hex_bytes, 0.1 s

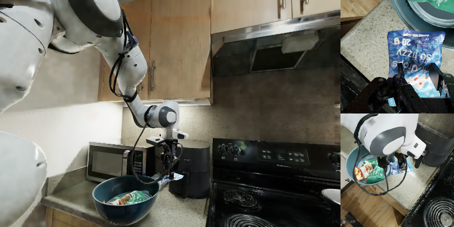R 2 240 661, 0 100 0, -50 0 86, 42. Camera 428, 0 -7 100, 100 -3 0

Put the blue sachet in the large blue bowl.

89787C7E8800800800FBF
